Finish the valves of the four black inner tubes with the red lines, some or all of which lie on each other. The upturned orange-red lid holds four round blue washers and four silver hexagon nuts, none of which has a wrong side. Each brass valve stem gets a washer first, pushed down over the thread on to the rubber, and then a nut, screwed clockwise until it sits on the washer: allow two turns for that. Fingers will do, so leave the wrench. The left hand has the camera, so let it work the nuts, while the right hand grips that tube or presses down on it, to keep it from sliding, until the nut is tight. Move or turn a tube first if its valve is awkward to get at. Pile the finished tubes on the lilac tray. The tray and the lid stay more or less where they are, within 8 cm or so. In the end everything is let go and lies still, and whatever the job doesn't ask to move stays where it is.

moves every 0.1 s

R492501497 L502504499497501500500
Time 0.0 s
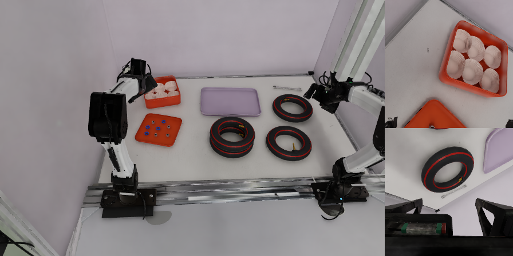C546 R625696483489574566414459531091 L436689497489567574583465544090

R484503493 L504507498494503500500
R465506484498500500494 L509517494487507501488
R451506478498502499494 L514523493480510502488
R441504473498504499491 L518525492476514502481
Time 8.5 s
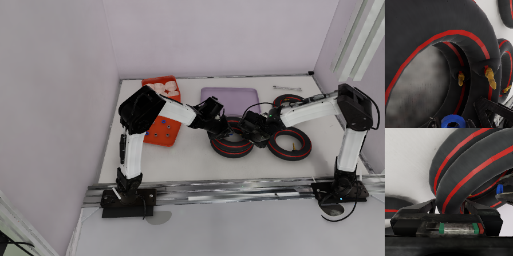C546 R555721452492581558414465537043 L535716455567568530571429501019

R501503499 L521469520507497489500
R501503499 L519469517507497490500
R501503499 L516471515506498491500
R501503499 L515473514505498491500
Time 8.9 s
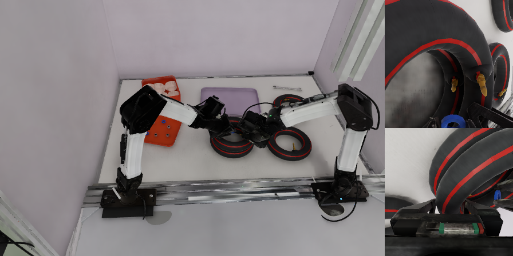C546 R555721452492581558414465537043 L537715457568566532569428500019

R501503499 L514474514505498491500
R501503499 L514474514505498491500
R501503499 L513476512504498492500
R501503499 L508484508503499495500
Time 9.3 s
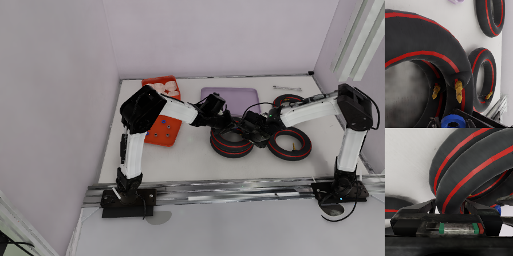C546 R555721452492581558414465537043 L541709460572560535564424498019

R501503499 L503493504
R501503499
R501503499 L498504500
R501503499 L498503500
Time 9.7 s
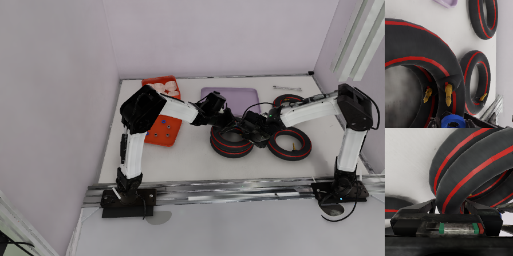C546 R555721452492581558414465537043 L541708460573558536563423498019

R501503499 L498503500
R501503499 L498503500
R501503499 L499502499
R501503499 L499502499
R501503499 L499502499
R501503499 L499502500
R501503499 L499502499
R501503499 L499502499
R501503499 L499502499
R501503499 L499502499
R501503499
R501503499
R501503499 L502503501500499499500
R501503499 L504505502
R501503499 L506506503501498498500
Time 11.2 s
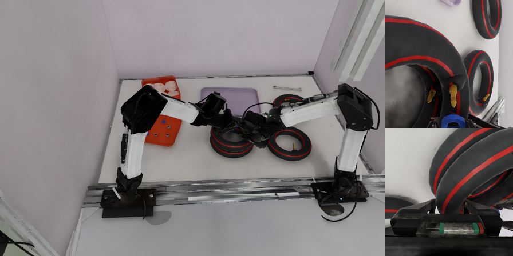C546 R555721452493581558414465537043 L541710460572560535564423499019

R501503499 L507505505502498497500
R501503499 L508501505503498496500
R501503499 L509498504502498496500
R501503499 L509498503502499497500
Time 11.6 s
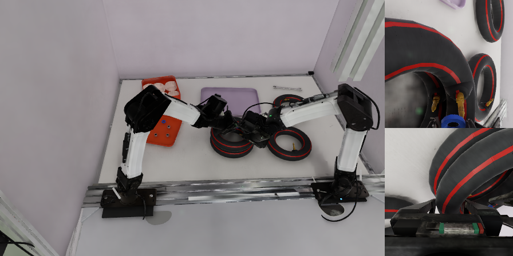C546 R555721452493581558414465537043 L542713462572559537564423500019

R501503499 L508497502502499497500
R501503499 L507494501502500497500
R501503499 L507491502502500496500
R501503499 L507490501502500496500
R501503499 L507490501502500496500
R501503499 L506490501502500496500
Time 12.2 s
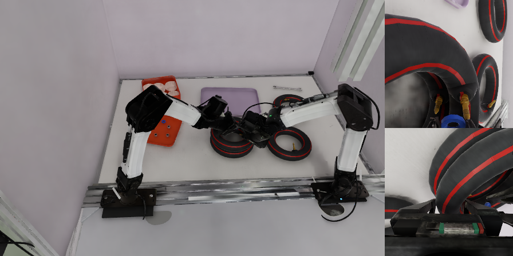C546 R555721452493581558414465538043 L543714462571559537564423500019

R501503499 L506491501502500497500
R501503499 L504493501
R501503499 L503495501
R501503499 L502496501
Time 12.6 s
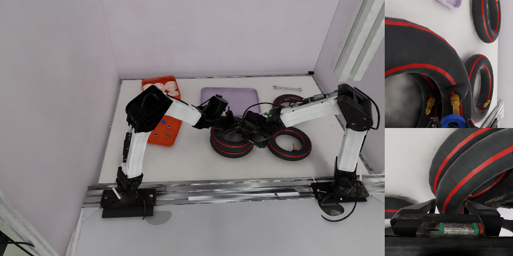C546 R555721452493581558414465538043 L544712462573557538562422499019

R501503499
R501503499
R501503499
R501503499 L499502500
R501503499 L499502500
R501503499 L499502500
R501503499
R501503499
R501503499
R501503499
R501503499
R501503499
R501503499
R501503499
R501503499
R501503499 L500502499
R501503499 L502502500
R501503499 L503503501
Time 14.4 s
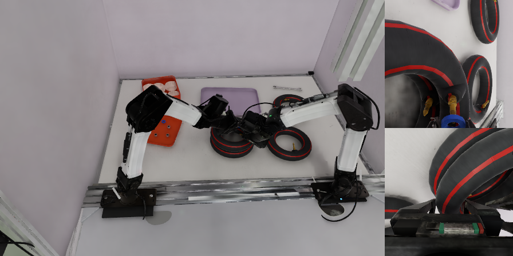C546 R555721453493581558414465538043 L544712462573557538562422499019

R501503499 L505504501
R501503499 L504503501
R501503499 L503502500
R501503499 L502500499
